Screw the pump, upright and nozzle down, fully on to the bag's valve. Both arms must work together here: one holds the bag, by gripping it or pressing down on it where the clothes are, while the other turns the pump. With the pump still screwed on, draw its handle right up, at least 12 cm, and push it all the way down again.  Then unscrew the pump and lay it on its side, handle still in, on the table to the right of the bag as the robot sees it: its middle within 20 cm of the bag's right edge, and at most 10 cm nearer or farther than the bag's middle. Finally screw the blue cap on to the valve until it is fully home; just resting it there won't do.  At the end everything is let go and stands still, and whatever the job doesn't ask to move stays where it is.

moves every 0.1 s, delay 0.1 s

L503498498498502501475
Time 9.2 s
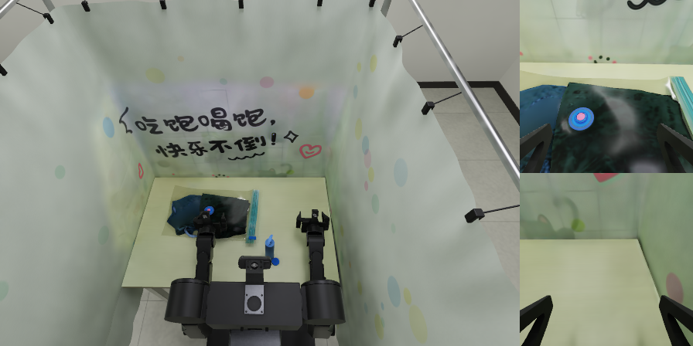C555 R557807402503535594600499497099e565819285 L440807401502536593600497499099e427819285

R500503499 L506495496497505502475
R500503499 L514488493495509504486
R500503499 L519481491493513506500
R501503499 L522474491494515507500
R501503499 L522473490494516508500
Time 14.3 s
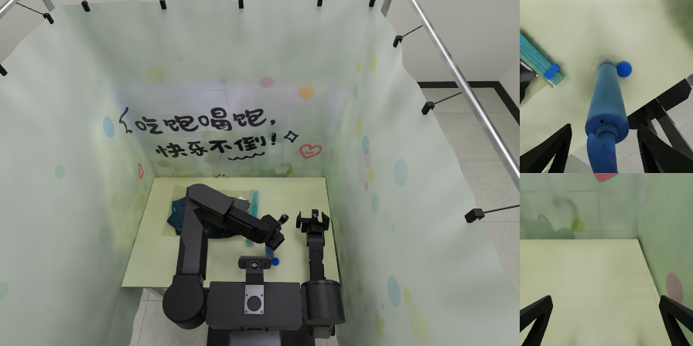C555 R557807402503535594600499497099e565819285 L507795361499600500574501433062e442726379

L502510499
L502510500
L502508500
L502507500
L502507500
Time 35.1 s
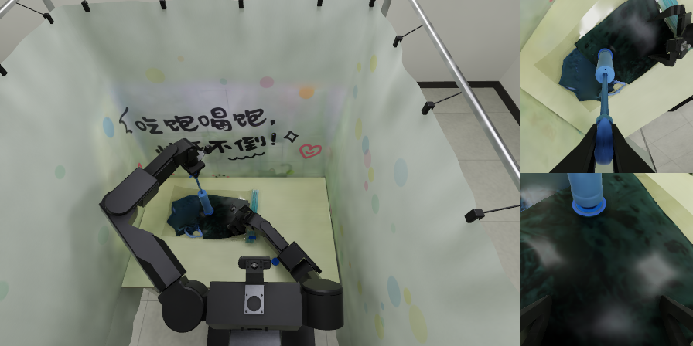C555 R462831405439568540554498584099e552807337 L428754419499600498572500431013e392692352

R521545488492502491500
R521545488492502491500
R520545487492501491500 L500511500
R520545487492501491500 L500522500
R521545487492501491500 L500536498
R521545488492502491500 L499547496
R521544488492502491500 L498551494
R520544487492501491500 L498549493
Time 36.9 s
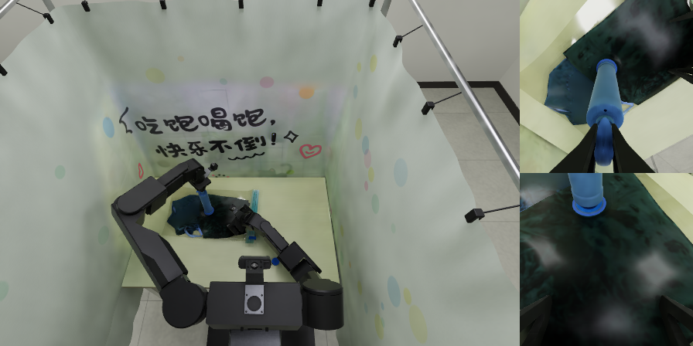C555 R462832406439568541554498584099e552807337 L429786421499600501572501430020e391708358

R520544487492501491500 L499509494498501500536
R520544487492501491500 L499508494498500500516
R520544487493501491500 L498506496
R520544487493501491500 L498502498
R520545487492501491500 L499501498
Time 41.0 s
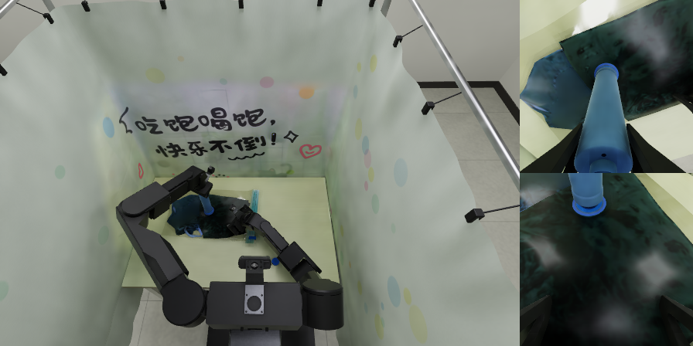C555 R462832406439568541554498584099e552806338 L428798420499600500591501459040e391716360

R520544487492501491500 L501500499500481500490
R520544487493501491500e511501496 L501500499500481500490
R520545487492501491500e511501496 L501500500500482499490
R520544487493500491500 L501500500500481499490
R521545487492501491500 L502500499500481500490
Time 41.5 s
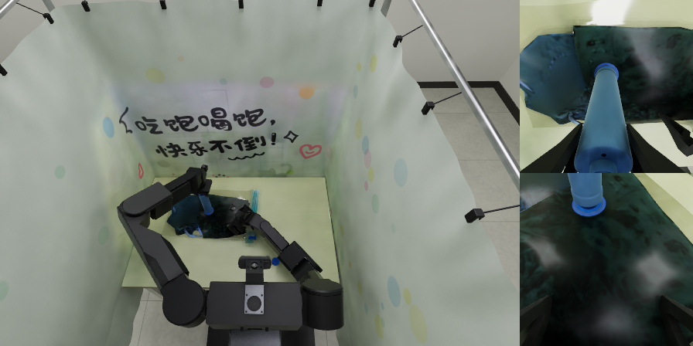C555 R462831406439568541554498584099e553806338 L428798420500600499600500495040e392717361

R521545487492501491500 L502500499500482500490
R520544487492501491500 L501499500500481500490
R521545487492501491500 L502499500500481499490
R521544487492501491500 L502499500500481499490
R521545487492501491500 L501499501500481499490
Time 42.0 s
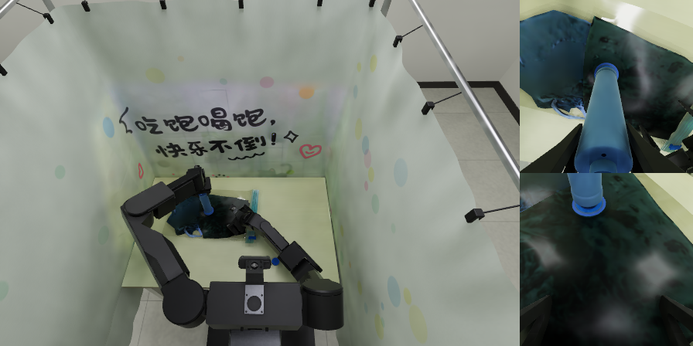C555 R462831406439568541554498584099e553806338 L428798420499600500595501530040e393720362

R521545487492501491500 L501498501500481500490e501516502
R521545487492501491500 L501497501500480499490e500519502
R521545488493501491500 L503498502500483498490
R521544488493501491500 L503496503500487499490
R521544488492501490500 L503495503500490500490
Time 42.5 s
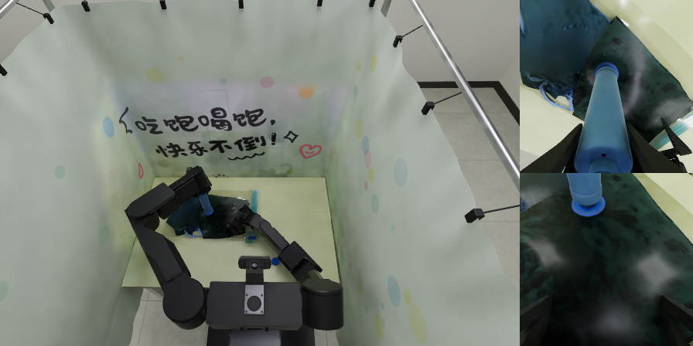C555 R462831405439568541554498584099e553806338 L427797420499600499581502559040e393725363

R521544488492501490500 L503494504501491499490
R515534491492501491500 L502490504501495499490e500502500
R509523495493501491500 L502487504
R503511499494501492500e497493510 L504484503
R498502502495501494500e495491513 L504482502
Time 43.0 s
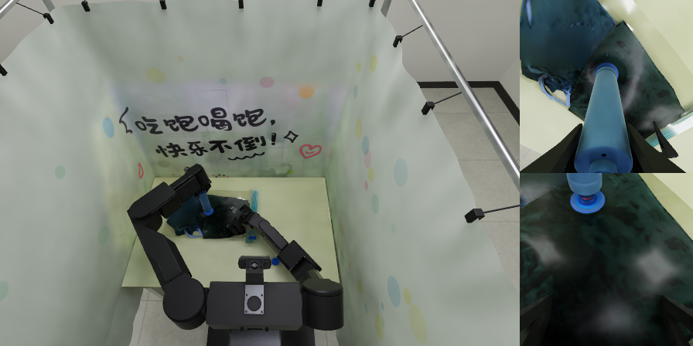C555 R462832405443573538555499584099e552805340 L427794420500600498576502565040e394726363

R497499502497499496500 L503483503
R499493502 L503492501
R500489500 L502497500
R499485501 L502498500
R497483501501500501461 L502497500
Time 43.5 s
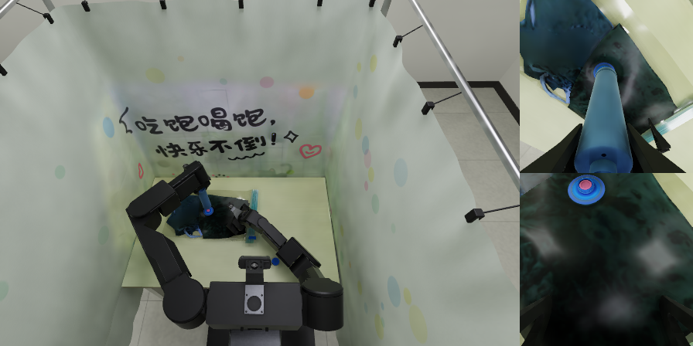C555 R463831404447578534554500584099e552803343 L427791421500600500575501566040e394724363

R497481503502500502461 L503497500
R497482503502500502476 L503497500
R498483503 L502497501
R498485503e503493508 L502498501
R497484503e503493509
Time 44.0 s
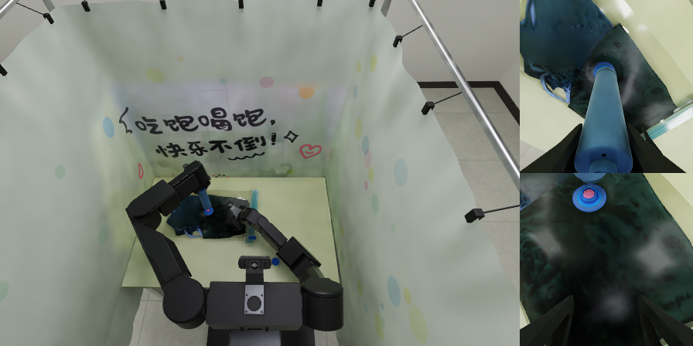C555 R462826405446577534555501583060e552803343 L427790421500600500575500566040e394723363

R498486502
R501492501
R501497500
R501498501
R501498501
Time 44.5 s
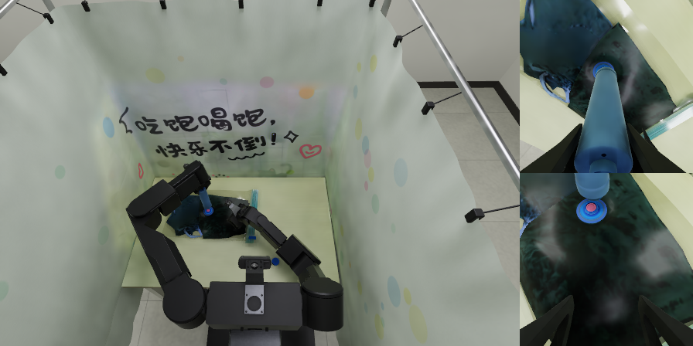C555 R461823405446576535554500584060e552801345 L428790421500600500576500565040e394723363

R501498501
R501498501
R501498501
R501498501
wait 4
R502498501500501501500e501502497
R507494503500504505500e503508489
R517490506501510510500e505517477
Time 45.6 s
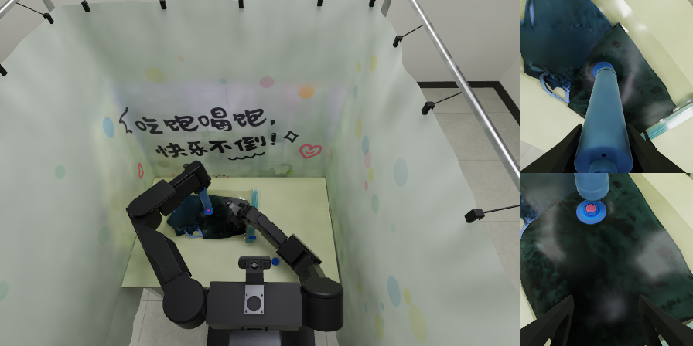C555 R462820406445575537555500583060e553803342 L428790421500600500576500565040e394723363

R532488508502515513500e508525463
R549494505502519514500e510531449
R568493508504525514500e511531441
R586493507505529512500e511528435
R601496500506531509500e510524430
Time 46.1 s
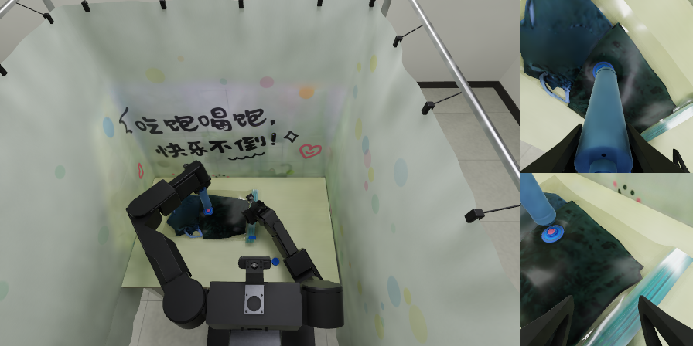C555 R488813412447558562580510559060e556813322 L428790421500600500576500565040e394723363

R613499491507532506500e509519427
R619501480507532501500e508514427
R617501471506531497500e507508431
R606498464505528495500e505503439
R589496462504524493500e503500448
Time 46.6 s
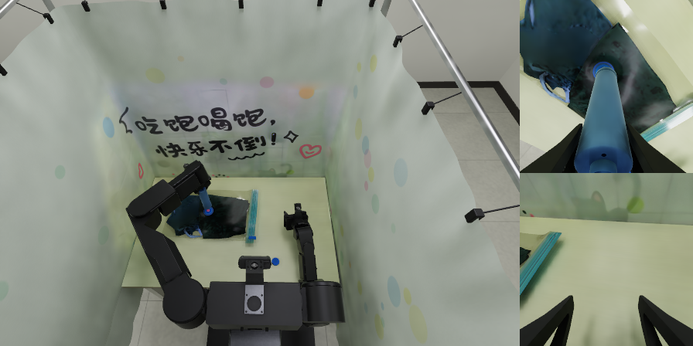C555 R543812403486547587599507512060e560820292 L428790421500600500576500565040e394723363

R567495466502518493500e502498460
R540498477501510495500e501498475
R519500489500505497500e500499488
R508504494499502498500
R504505495
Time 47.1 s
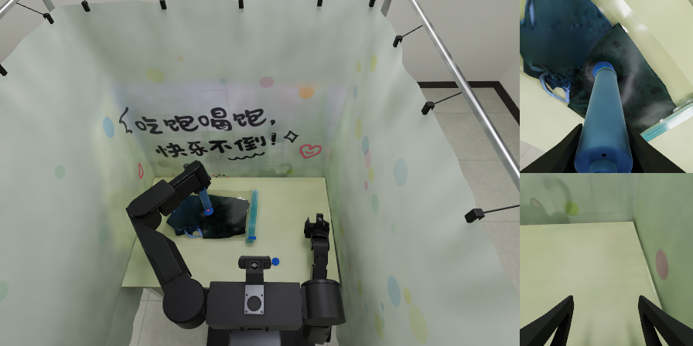C555 R561810395503544590600502496060e561820280 L428790421500600500576501565040e394723363

R505506495
R504507495
R505506495
R504505496
R503502498
R501501499
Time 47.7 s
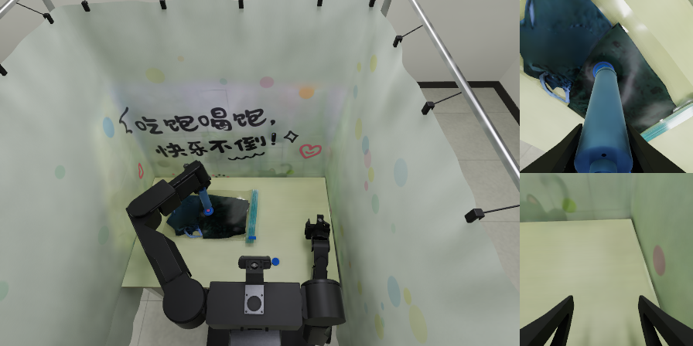C555 R562811394504545589600501495060e561820279 L428790421500600500576501565040e394723363

hold
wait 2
L503499499501503500490
L506499499502505500490
L512498497505511500490
L516497496507515500490
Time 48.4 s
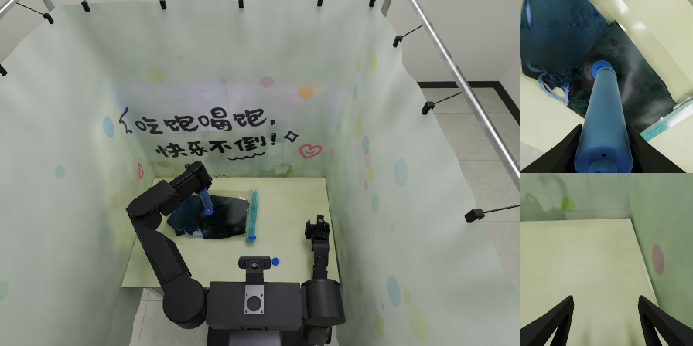C555 R562811394505545589600500495060e561820279 L431790421500600502580499560040e394723363

L518498493507518500490
L516497494508518500490
L516498493508517500490
L518499493508518500490
L520501493508518500490
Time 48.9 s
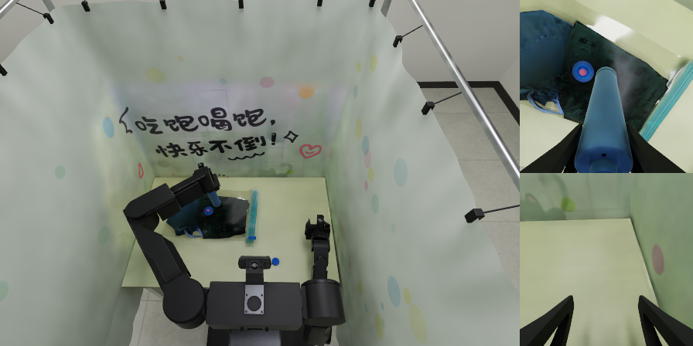C555 R562811394505545589600500495060e561820279 L442788419503599516595493530040e392723362

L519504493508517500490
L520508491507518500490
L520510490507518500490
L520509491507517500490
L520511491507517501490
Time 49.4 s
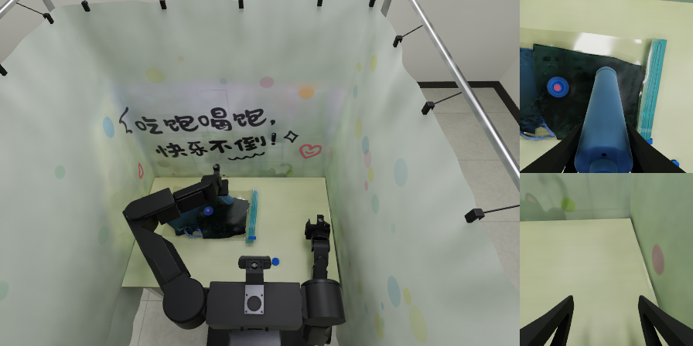C555 R562811394505545589600500495060e561820279 L454789417512595529599489496038e391725362

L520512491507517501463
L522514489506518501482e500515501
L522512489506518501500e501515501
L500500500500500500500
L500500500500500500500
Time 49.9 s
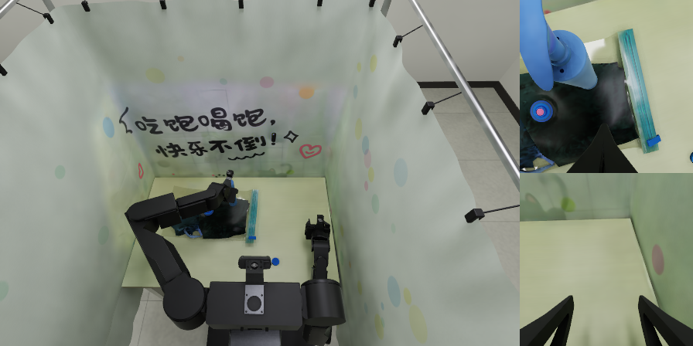C555 R562811394505545589600500495060e561820279 L462793414517592534595493471000e391729362

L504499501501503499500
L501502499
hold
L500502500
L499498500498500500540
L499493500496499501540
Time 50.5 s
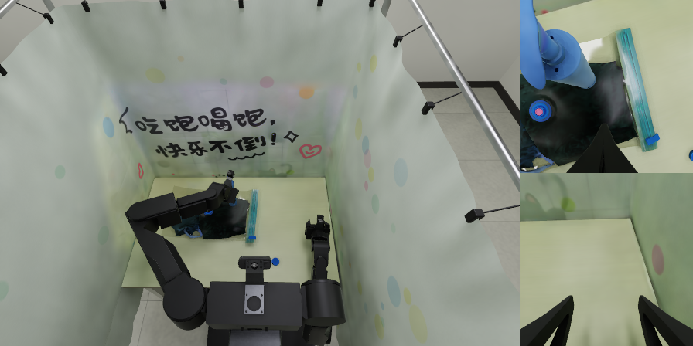C555 R562811394505545589600500495060e561820279 L463792414518593533595492469008e392727362

L498481505493497503540
L499471509490496504540
L497466519490495504532
L494470524488495505518
L491478530488494505505
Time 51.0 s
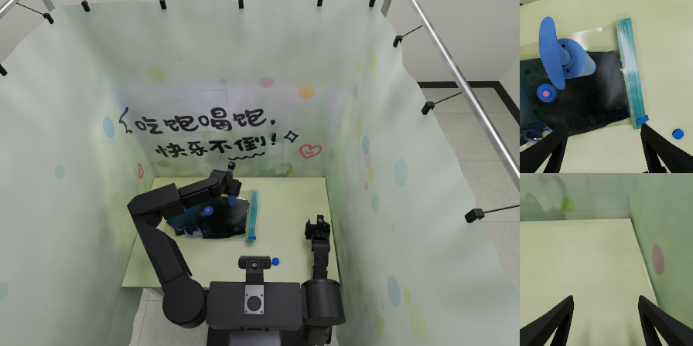C555 R562811394505545589600500495060e561820279 L463779416511598514596493474072e398718365

L492484532490493504500
L491491526493494503500
L491496522494495503500
L492499518494495503500e522484506
L494499517495496502500e524482506
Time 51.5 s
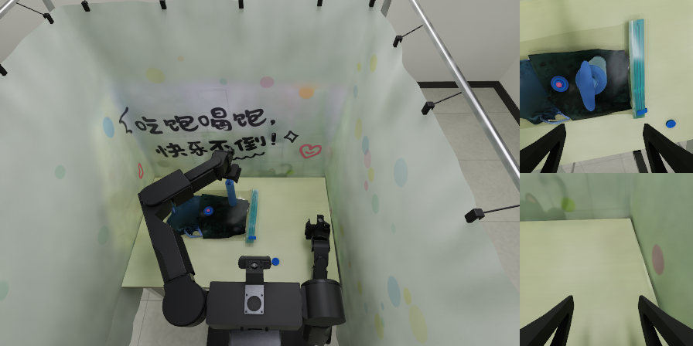C555 R562811394505545589600500495060e561820279 L462775426507600497598493481073e409711370

L492497517498497504500
L492498513498496502500
L494502509498498502500
L496503507497499501500e515491503
L497503508497498501500e518490503
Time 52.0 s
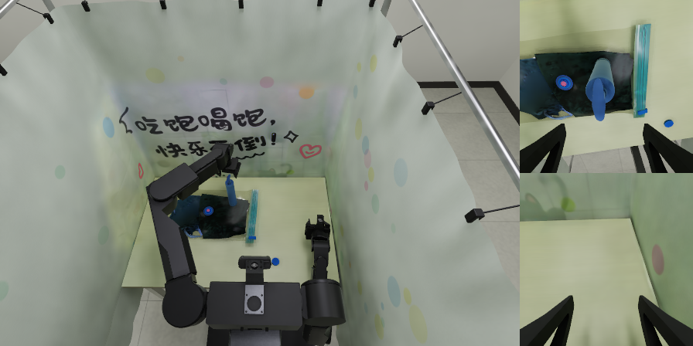C555 R562811394505545589600500495060e561820279 L461775431505600492598493483073e416707372

L492498512499498504500
L494498510499498502500
L495501506
L497502502
L498502500
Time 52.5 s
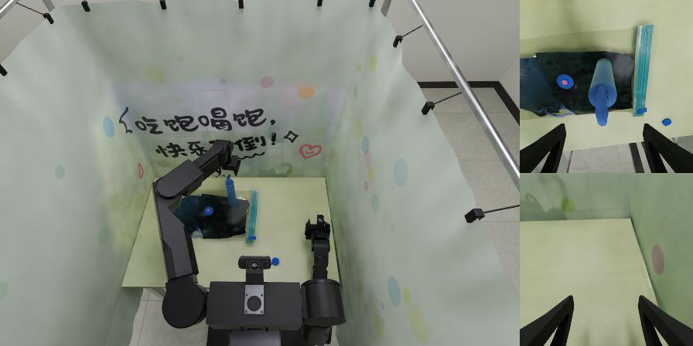C555 R562811394505545589600500495060e561820279 L460774434502600491599496485073e421705373

L498502500
L499502500
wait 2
L499507501500500500491
L499514500500500500491
L499527499499500501495
L500533498
L500525499
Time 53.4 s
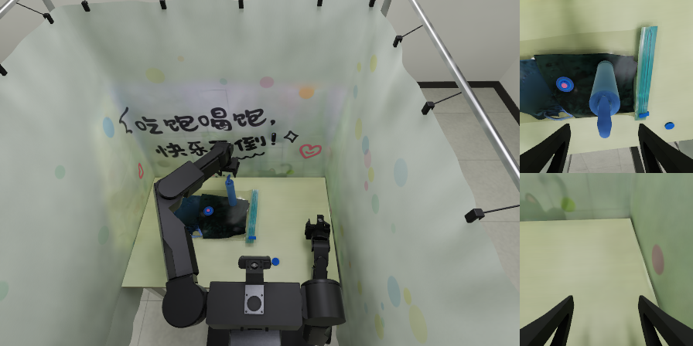C555 R562811394505545589600500495060e561820279 L459782434502600491599497485064e422708374

L500519499
L500516500
L500516498
L500515497
L500512498
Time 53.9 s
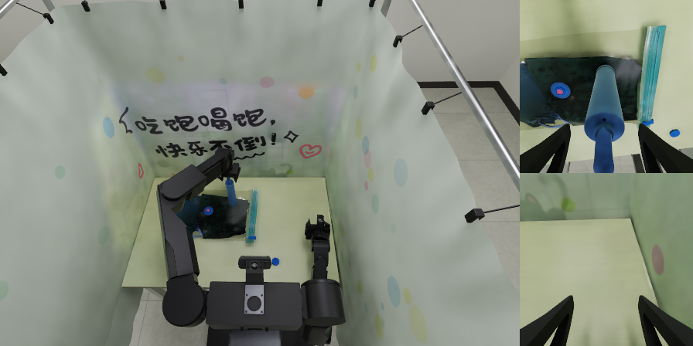C555 R562811394505545589600500495060e561820279 L459789434502600490599497485064e422713375

L500510499499500500500
L500511498
L500511498
L500508499
L500508499
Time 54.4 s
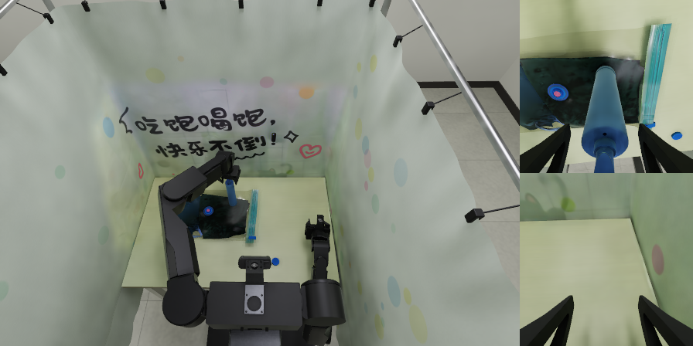C555 R562811394505545589600500495060e561820279 L459793433502599489599497485064e422716375

L500508499
L500507499
L500505499
L500503499
L500502500
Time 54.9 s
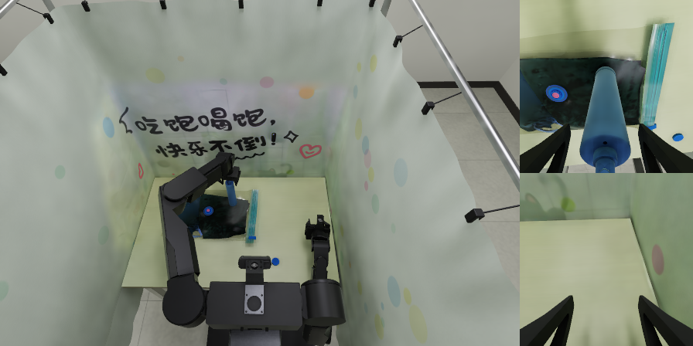C555 R562811394505545589600500495060e561820279 L459794433502599489599497485064e422717376

L500502499
L501502499
hold
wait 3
L500500500500500500460
L500500500500500500460
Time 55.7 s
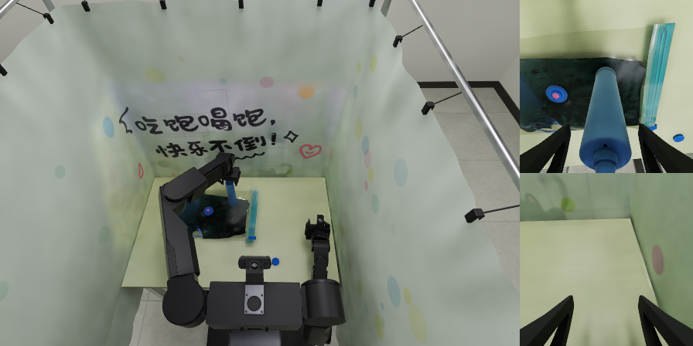C555 R562811394505545589600500495060e561820279 L459795433501599489599497485050e423717376

L500500500500500500460
L500500500500500500461
L500500500500500500461
L500500500500500500461
hold
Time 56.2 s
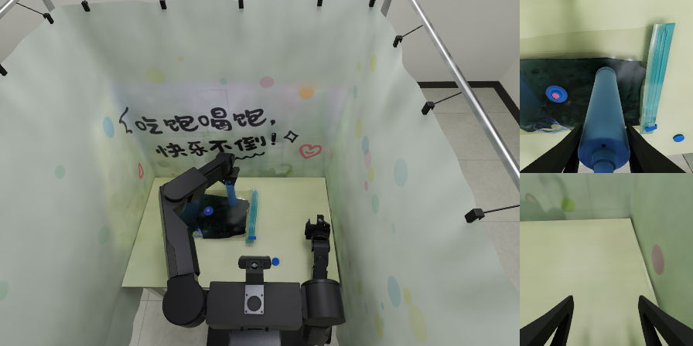C555 R562811394505545589600500495060e561820279 L459795433501599489599497485040e422716375

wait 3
L500495500
L500491500
L505482498504500499490
L509475497508500499490
L518473490513503497490
L521476488517502495490
L527485480517503495490
